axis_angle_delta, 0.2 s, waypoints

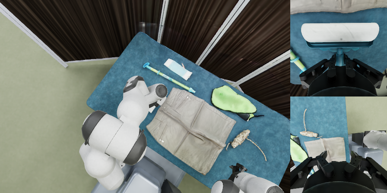R 327 -249 300, -1 1 -100, -100 3 1, 85. L 440 342 39, -3 29 -96, -100 -6 1, 26. Camera 224 173 1219, 17 13 -98, 63 -78 0

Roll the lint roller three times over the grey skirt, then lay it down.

left position: 0.0 0.3 -1.4; rotation: -0.82 -0.36 -0.46 1.9; gripper: 0.0
